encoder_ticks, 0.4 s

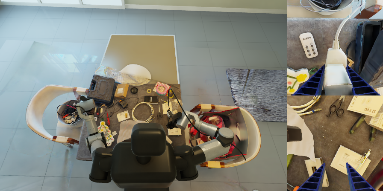R joints -42 -79 54 -125 -67 60 -57, 310 -228 112, 21 22 -95, 45 -89 -11, 46. L joints -38 26 27 -77 11 94 22, 473 438 108, 30 14 -94, 95 -7 29, 45. Camera -90 -9 1401, 47 0 -88, -2 -100 -1
1569,1145,2661,622,1284,2729,1401,46,1619,2344,2352,1178,2173,3120,2297,45

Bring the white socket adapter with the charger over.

1623,1104,2651,521,1423,2642,1423,54,1654,2327,2344,1041,2169,3187,2241,0
